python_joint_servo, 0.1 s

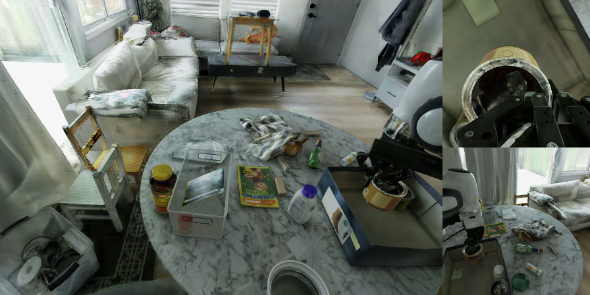R joints -10 -6 -9 -145 -2 140 53, 428 -146 153, -2 -1 -100, 94 33 -2, 9. Camera 366 465 595, 61 -49 -63, -60 -80 5
arm.servo_j([-0.173, -0.106, -0.150, -2.524, -0.039, 2.437, 0.929])
arm.gripper.move(0.009)

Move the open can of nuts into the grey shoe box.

arm.servo_j([-0.199, -0.080, -0.195, -2.568, -0.017, 2.520, 0.815])
arm.gripper.move(0.000)
